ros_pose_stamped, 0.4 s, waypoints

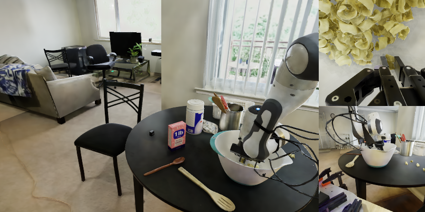R 543 -109 39, 22 -17 -96, 75 65 6, 16. Camera -93 513 701, 87 -25 -42, -28 -96 0
pose: {position: {x: 0.5433, y: -0.1090, z: 0.0390}, orientation: {x: 0.414, y: 0.899, z: -0.033, w: 0.139}}
gripper: {position: 0.0161}

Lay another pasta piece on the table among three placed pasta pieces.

pose: {position: {x: 0.5198, y: -0.1047, z: 0.1617}, orientation: {x: 0.407, y: 0.907, z: -0.015, w: 0.105}}
gripper: {position: 0.0163}
